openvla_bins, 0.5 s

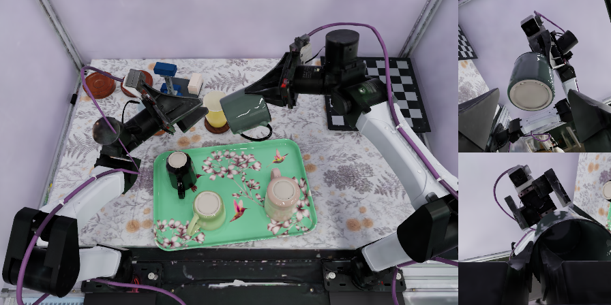R 47 -130 732, -93 -12 36, 24 53 81, 8. L -68 -102 765, 80 -60 0, -6 -8 -99, 88. Camera 948, -3 -51 -86

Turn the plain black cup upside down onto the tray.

128 128 128 127 128 128 0 128 128 126 129 128 128 255
